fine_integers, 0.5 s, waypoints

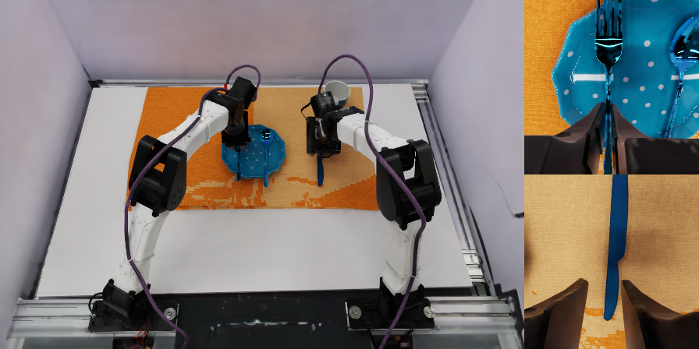R 446 -169 58, 46 1 -89, -1 -100 -1, 33. L 468 65 54, 39 -5 -92, 1 -100 6, 4. Camera -168 11 964, 51 -1 -86, -1 -100 1
44584,-16946,5782,-30415,210,-7425,3306,46763,6484,5400,30247,340,6064,430

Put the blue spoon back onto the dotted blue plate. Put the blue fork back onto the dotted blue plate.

44773,-17885,6604,-30537,432,-7915,3324,46267,5948,4257,30301,332,5874,0
